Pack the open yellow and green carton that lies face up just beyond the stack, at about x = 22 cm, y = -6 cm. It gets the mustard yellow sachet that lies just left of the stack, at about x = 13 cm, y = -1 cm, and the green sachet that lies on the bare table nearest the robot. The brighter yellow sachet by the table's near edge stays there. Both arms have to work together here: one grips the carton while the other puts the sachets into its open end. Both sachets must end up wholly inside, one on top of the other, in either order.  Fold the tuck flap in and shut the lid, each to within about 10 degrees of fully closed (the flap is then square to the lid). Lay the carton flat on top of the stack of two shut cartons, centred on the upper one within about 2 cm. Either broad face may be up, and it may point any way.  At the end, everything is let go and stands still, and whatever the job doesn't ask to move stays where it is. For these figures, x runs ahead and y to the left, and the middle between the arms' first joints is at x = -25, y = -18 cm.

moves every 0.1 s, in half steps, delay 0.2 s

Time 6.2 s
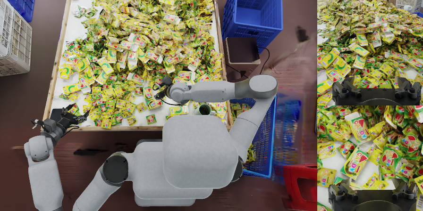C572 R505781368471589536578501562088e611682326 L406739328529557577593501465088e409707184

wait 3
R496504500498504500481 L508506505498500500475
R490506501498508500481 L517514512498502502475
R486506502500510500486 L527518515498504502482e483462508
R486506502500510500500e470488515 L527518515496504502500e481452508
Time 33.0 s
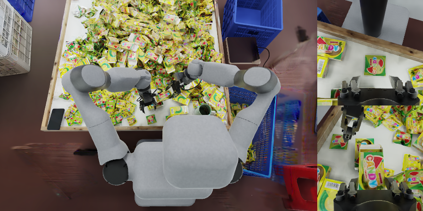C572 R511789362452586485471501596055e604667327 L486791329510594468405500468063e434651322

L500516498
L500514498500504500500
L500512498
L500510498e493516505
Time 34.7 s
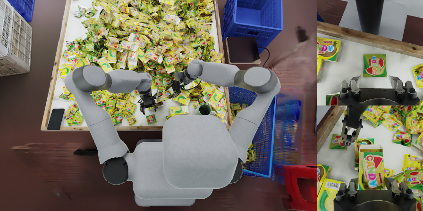C572 R511789362452586485471501596055e604667327 L486798328509594468404500472063e432658325

L499514492
L499512492
L499512492
L497510492e492514503
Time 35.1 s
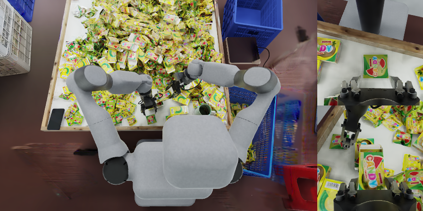C572 R511789362452586485471501596055e604667327 L487801327510594468404500472063e433660326

L497510492e492514501
L501508492
L501506494
L500502496
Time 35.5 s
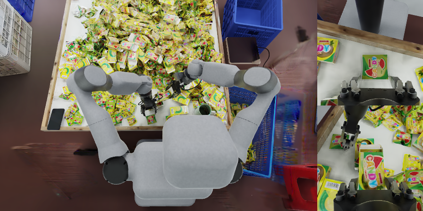C572 R511789362452586485471501596055e604667327 L487803326509594468404500472063e432662327

hold
hold
hold
L500500498498502500460
L500500498498500500460
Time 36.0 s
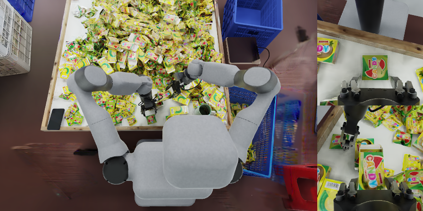C572 R511789362452586485471501596055e604667327 L487803326509594468404500472063e432663327

L500500500500500500460
L500500502500500500460
L500500500500500500460
L500500500500500500460
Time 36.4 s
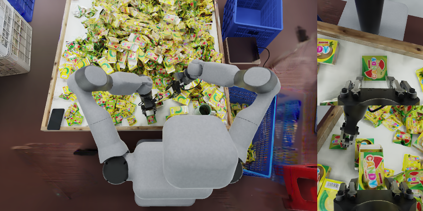C572 R511789362452586485471501596055e604667327 L487803326509594467404500472047e432663327

L498456502500496500490
L498412504500492500490
L500408516502480500490
L500430518502470500490
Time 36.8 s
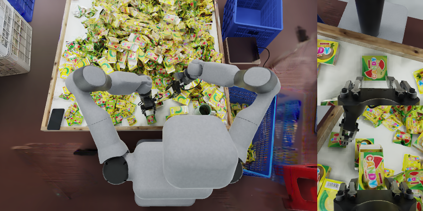C572 R511789362452586485471501596055e604667327 L486798325510594467405499470047e431660325

L494462519502464502490e463482470
L490482519502464504490e466496478
L494492515502464502490
L496492516502464502490
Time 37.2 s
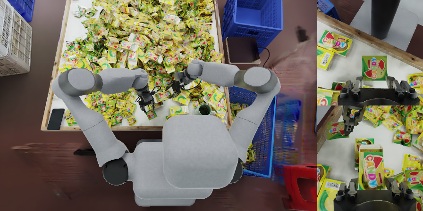C572 R511789362452586485471501596055e604667327 L487787329515594471413499450047e425652318

L494494515500464502490
L494494515500464502490
L492494517502462502490
L492494515502462502490
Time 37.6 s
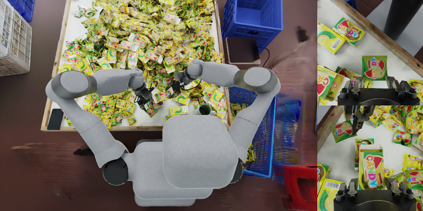C572 R511789362452586485471501596055e604667327 L487785333521595477429498429047e420652315

L492496515500464502490
L494496515500464502490
L494494515500464502490
L494494515500464502490e474508483
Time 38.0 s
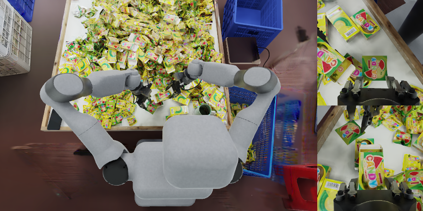C572 R511789362452586485471501596055e604667327 L487784337525596484451498413047e416651312

L494494515502464504490e473512485
L498494514502464502490
L499494512500464500490
L496494516500464502490
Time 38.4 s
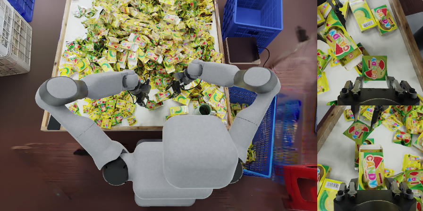C572 R511789362452586485471501596055e604667327 L487783341525596492476498403047e411653309

L498492518502464502490
L498492516502468502490
L499496508500480500490e512478497
L506498505500488500490e528470505
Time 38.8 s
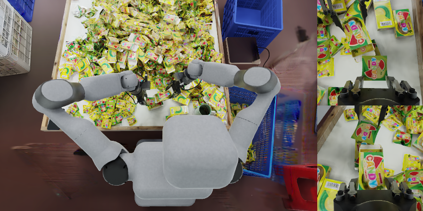C572 R511789362452586485471501596055e604667327 L487782346525597500506498400047e409653307

L502502504500490502490
L504502504500490502490
L506502505500490502490e527478509
L510502503500492500490e535472510
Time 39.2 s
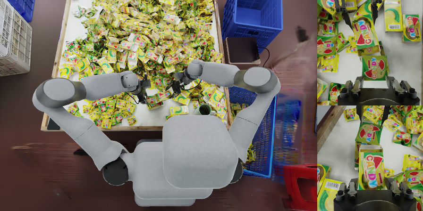C572 R511789362452586485471501596055e604667327 L488782347525597502513499401047e412650307

L504502504500492502490
hold
Le510492501
Le508492501
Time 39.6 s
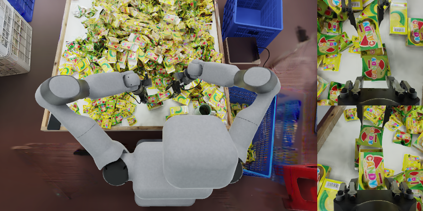C572 R511789362452586485471501596055e604667327 L489782348524597503519499402047e416647309

hold
hold
hold
hold
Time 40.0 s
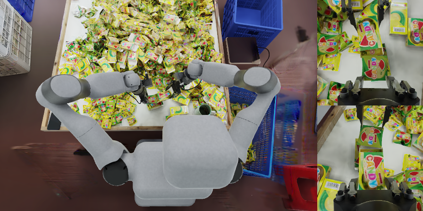C572 R511789362452586485471501596055e604667327 L490782348524597503520498402047e417647309

L508506503
L513510506502500498490
L515508506
L514504502e535482512
L514502504e543476513
L505502507
